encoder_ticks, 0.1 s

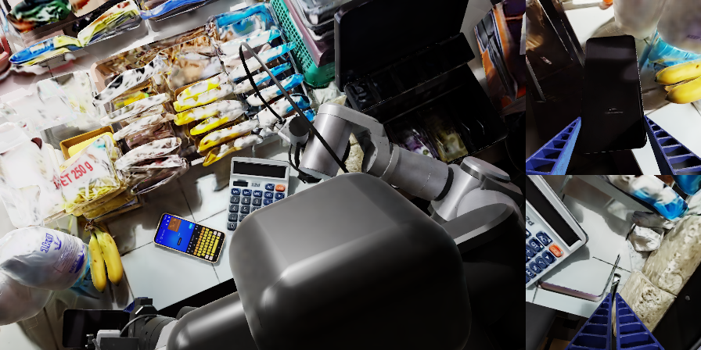R joints -20 -31 35 -114 -26 102 -70, 261 -189 110, 8 -6 -100, 45 -89 9, 7. L joints 31 31 -39 -125 -41 88 -21, 100 355 98, 28 62 -73, 90 -43 -1, 81. Camera 110 23 1158, 17 -7 -98, -40 -92 0
1824,1695,2449,752,1757,3214,1257,7,2401,2406,1606,626,1587,3044,1810,81

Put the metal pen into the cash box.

1907,1624,2425,555,1741,3234,1412,0,2477,2510,1559,547,1561,2977,1818,40
